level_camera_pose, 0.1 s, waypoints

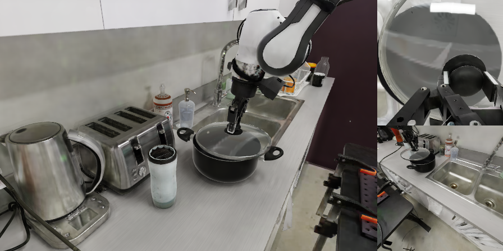R 153 339 654, -10 99 4, -50 -1 -86, 45. Camera 703, 1 46 89, 100 -2 0
R538585414490599504450499414045

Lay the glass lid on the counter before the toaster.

R538580391488599507448500414006
